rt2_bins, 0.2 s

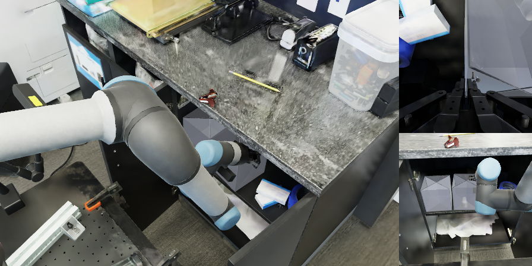R 830 61 166, 78 -1 -62, 1 100 0, 3. Camera 156 -459 1179, 43 52 -74, 78 -63 0

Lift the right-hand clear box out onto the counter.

0 128 128 128 128 128 128 255
